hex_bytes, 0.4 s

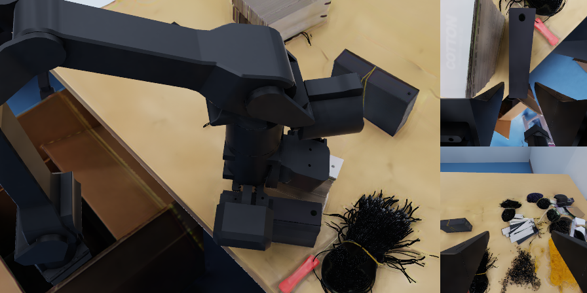R 328 427 220, 58 62 53, 69 -2 -73, 86. L 35 626 327, 0 100 1, -13 1 -99, 43. Camera 725, 0 84 54, 100 0 0

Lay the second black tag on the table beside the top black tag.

8008008008008008000007F57F188C81D7FE81E7C2
